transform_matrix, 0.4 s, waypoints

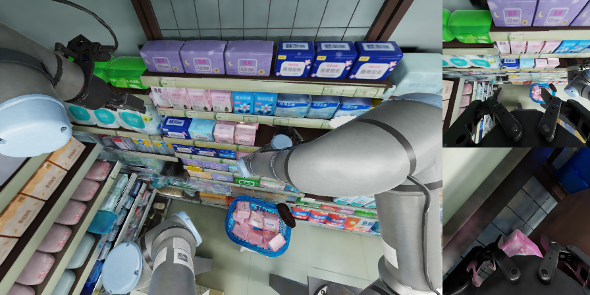R 731 -142 69, 99 -17 0, -12 -68 -73, 87. L 375 360 427, 47 -1 -88, -1 -100 0, 88. Camera 73 -4 764, 52 19 -83, 20 -98 -10
right matrix: -0.124 -0.120 0.985 0.731 -0.717 -0.676 -0.172 -0.142 0.686 -0.727 -0.003 0.069; gripper: 0.087
left matrix: 0.881 -0.005 0.474 0.375 -0.003 -1.000 -0.005 0.360 0.474 0.003 -0.881 0.427; gripper: 0.088

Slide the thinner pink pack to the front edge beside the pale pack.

right matrix: -0.125 -0.121 0.985 0.742 -0.718 -0.675 -0.174 -0.143 0.685 -0.728 -0.002 0.069
